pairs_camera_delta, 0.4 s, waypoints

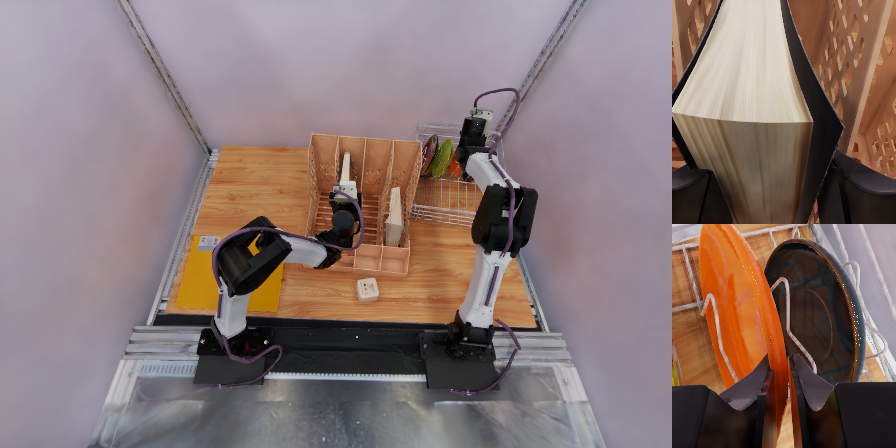R 467 -244 964, 50 -38 78, 86 28 -42, 7. L 39 -90 870, 10 -85 52, 99 4 -14, 36. Camera 855, -1 -51 -86

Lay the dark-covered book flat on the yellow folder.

R: position x=+13 y=-44 z=-88 rotation rx=+3.0 ry=+1.7 rz=-0.7 grip=-7 | L: position x=-5 y=-1 z=-48 rotation rx=-0.4 ry=-5.3 rz=+3.5 grip=-36
